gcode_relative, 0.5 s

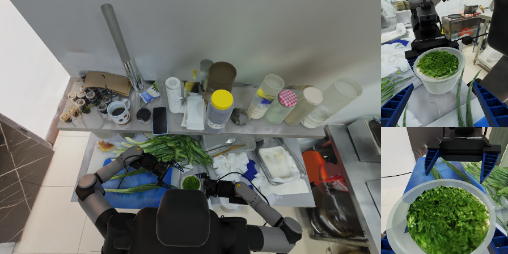R 229 -52 98, 10 95 -31, 99 -11 -1, 98. L 258 23 140, -42 -85 -30, -90 44 0, 101. Camera 43 -39 1222, 45 0 -89, 2 -100 1

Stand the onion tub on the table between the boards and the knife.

T1 G91 G1 X12.1 Y-4.3 Z-21.8 A0.0 B0.0 C0.4 S57.3
T2 G91 G1 X2.0 Y3.8 Z15.3 A1.3 B-0.7 C4.7 S102.2
